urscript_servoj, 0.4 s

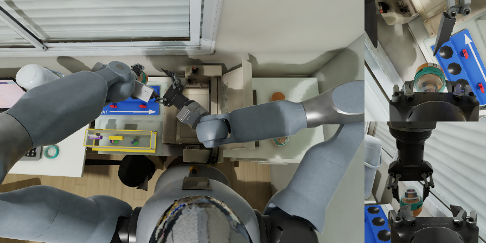R joints -142 -59 96 127 77 -7 52, 464 142 303, 71 66 -25, 70 -60 40, 79. L joints 81 70 -43 -119 -49 14 26, 488 222 256, 45 7 -89, -80 47 -37, 64. Camera 145 9 1002, 22 5 -97, 1 -100 -5
servoj([-2.4813, -1.0325, 1.6723, 2.2230, 1.3496, -0.1308, 0.9059]) # right
rq_move(60) # right
servoj([1.4154, 1.2206, -0.7443, -2.0784, -0.8574, 0.2473, 0.4473]) # left
rq_move(97) # left

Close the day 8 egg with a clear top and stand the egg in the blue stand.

servoj([-2.3529, -0.8697, 1.7156, 2.3004, 1.4345, -0.1795, 0.7473]) # right
rq_move(57) # right
servoj([1.4373, 1.1935, -0.6886, -2.0626, -0.7366, 0.1827, 0.4453]) # left
rq_move(200) # left
